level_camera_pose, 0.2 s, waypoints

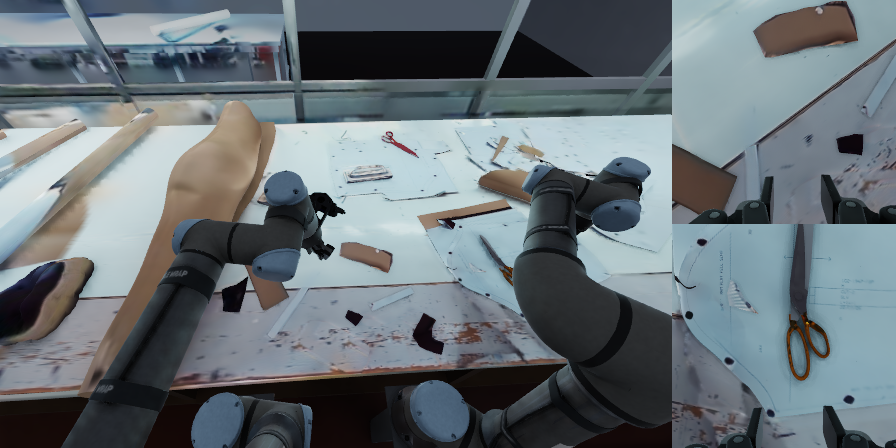R 693 700 502, 0 100 -1, 96 0 26, 45. L -50 635 426, 13 97 19, 84 -1 -54, 36. Camera 961, 1 77 64, 100 -1 0
R673675376500600499596500526045 L488659357513597519584499446036

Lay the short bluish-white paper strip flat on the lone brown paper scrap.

R674665367500600500596500527045 L511675357510599509569499427036
